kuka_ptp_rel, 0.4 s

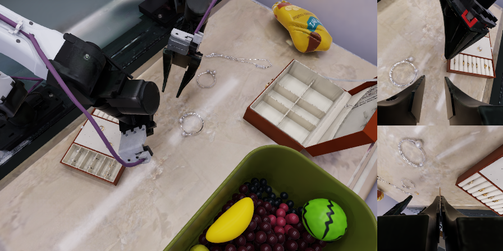R joints 28 95 61 -37 -12 69, 272 -82 86, 18 34 -92, -60 -70 -38, 1. L joints -38 93 36 33 29 -1, 273 -9 101, 34 -87 -36, -88 -43 21, 34. Camera 543 -255 622, -30 34 -89, 75 66 0

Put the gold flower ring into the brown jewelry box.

R: PTP_REL {A1 -2.15, A2 3.20, A3 1.32, A4 5.17, A5 -7.71, A6 -9.88}
R: GRIP(0.0)
L: PTP_REL {A1 5.93, A2 5.55, A3 9.54, A4 -9.39, A5 10.34, A6 14.72}
L: GRIP(34.0)
